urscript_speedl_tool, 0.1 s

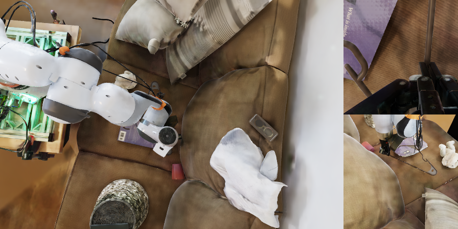R -14 1212 49, 2 100 1, 98 -2 20, 6. Camera 1406, 0 99 15, 100 0 0

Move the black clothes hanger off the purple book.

speedl(in_tool([-0.002, 0.002, -0.005, 0.00, 0.00, 0.00]), a=5)
rq_move(254)
